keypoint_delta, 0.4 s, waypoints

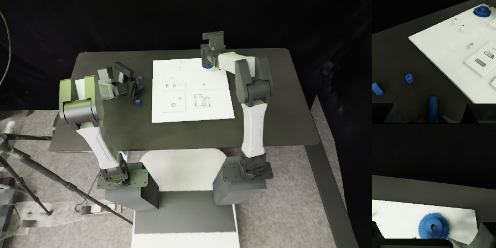R 111 775 755, -13 61 79, 99 0 16, 48. L -252 814 608, 50 55 67, 81 -1 -59, 29. Camera 830, -1 89 46, 100 1 0

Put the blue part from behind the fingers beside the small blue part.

R496517524504503499495503499 L496470495496500502504501496
